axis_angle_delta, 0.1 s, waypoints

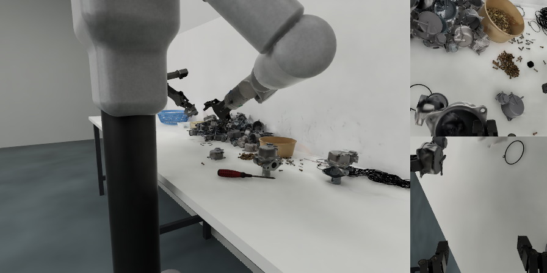R 328 139 154, 2 89 -46, 48 -41 -77, 72. L 332 331 178, 59 -59 -56, -28 -80 54, 5. Camera -156 -636 259, 49 85 -19, 86 -50 0

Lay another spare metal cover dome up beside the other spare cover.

right position: -0.1 -0.2 0.1; rotation: 0.60 0.72 -0.33 2.3; gripper: 7.2
left position: 0.2 -1.0 0.3; rotation: -0.86 -0.48 -0.15 2.5; gripper: 0.0
